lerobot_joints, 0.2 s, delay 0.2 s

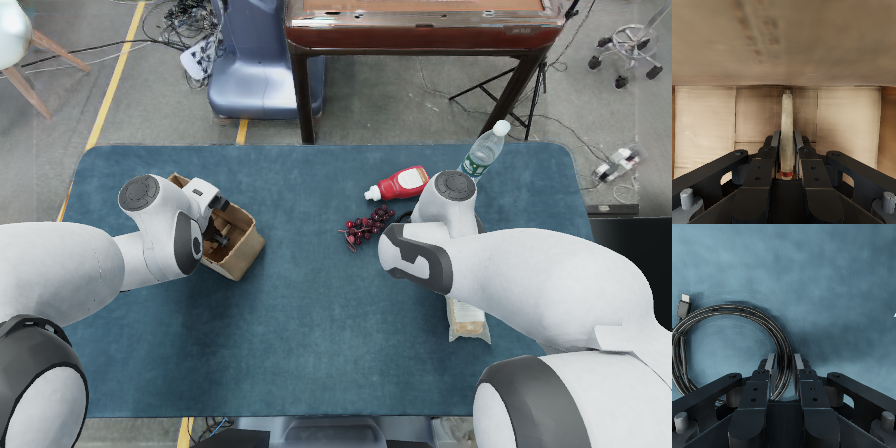R joints 3 30 2 -124 -3 154 49, 562 -202 24, 1 -1 -100, -100 -4 -1, 15. L joints 8 24 -3 -133 -11 164 -3, 548 297 45, 14 -6 -99, -44 -90 -1, 10. Camera 252 -17 883, 39 2 -92, 6 -100 0
{"right_j1.pos": 2.9, "right_j2.pos": 29.8, "right_j3.pos": 1.7, "right_j4.pos": -123.6, "right_j5.pos": -2.7, "right_j6.pos": 153.8, "right_j7.pos": 49.3, "right_grip.pos": 18, "left_j1.pos": 7.9, "left_j2.pos": 24.0, "left_j3.pos": -2.9, "left_j4.pos": -132.8, "left_j5.pos": -11.0, "left_j6.pos": 164.1, "left_j7.pos": -3.0, "left_grip.pos": 12}

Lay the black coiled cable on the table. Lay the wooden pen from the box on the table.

{"right_j1.pos": 4.1, "right_j2.pos": 7.8, "right_j3.pos": 3.7, "right_j4.pos": -138.7, "right_j5.pos": -1.3, "right_j6.pos": 146.5, "right_j7.pos": 51.1, "right_grip.pos": 0, "left_j1.pos": 7.4, "left_j2.pos": 8.0, "left_j3.pos": -1.3, "left_j4.pos": -134.7, "left_j5.pos": -7.9, "left_j6.pos": 149.1, "left_j7.pos": -6.3, "left_grip.pos": 0}
